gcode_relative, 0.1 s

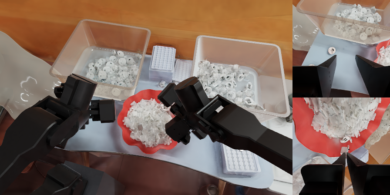R 308 55 102, 49 36 -79, 28 80 54, 1. L 219 326 136, 56 25 -79, 34 -94 -6, 40. Camera 27 82 636, 48 13 -87, 26 -97 -1

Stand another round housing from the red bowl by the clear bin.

T1 G91 G1 X-13.0 Y3.5 Z11.1 A0.3 B0.0 C4.1 S0.3
T2 G91 G1 X0.0 Y0.0 Z0.0 A0.0 B0.0 C0.0 S40.4
